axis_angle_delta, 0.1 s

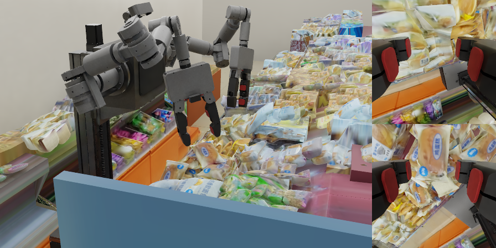R 357 -130 233, 20 6 -98, -79 -57 -20, 106. L 374 410 208, 0 -27 -96, -28 -93 26, 106. Camera 853 -1681 880, -32 88 -34, 94 34 0

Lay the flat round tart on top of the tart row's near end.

right position: -0.9 -6.3 0.9; rotation: 0.76 0.26 0.60 9.7
left position: -0.2 -0.4 -0.3; rotation: 0.05 0.93 -0.36 0.8; gripper: 10.5
